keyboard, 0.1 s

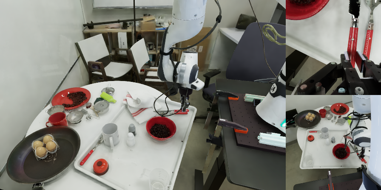R 237 643 732, 4 100 -8, -3 8 100, 15. Camera 731, 0 59 80, 100 0 0

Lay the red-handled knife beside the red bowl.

> f7 x15
